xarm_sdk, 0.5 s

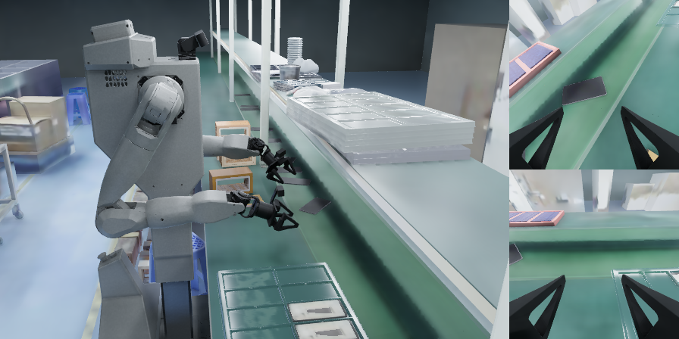R 444 -252 154, 93 -2 -37, -3 -100 -1, 89. L 533 220 134, 60 -59 -55, -78 -58 -23, 89. Camera 89 -1682 882, 14 93 -34, 99 -15 0
right.set_servo_cartesian([444.4, -252.0, 153.5, -177.8, -68.3, -3.5])
right.set_gripper_position(845)
left.set_servo_cartesian([532.9, 220.1, 133.9, -157.1, -53.6, -72.1])
left.set_gripper_position(843)

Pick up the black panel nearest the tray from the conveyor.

right.set_servo_cartesian([445.2, -251.3, 156.3, -177.8, -68.3, -3.5])
right.set_gripper_position(844)
left.set_servo_cartesian([576.6, 218.2, 128.5, -157.0, -45.1, -91.5])
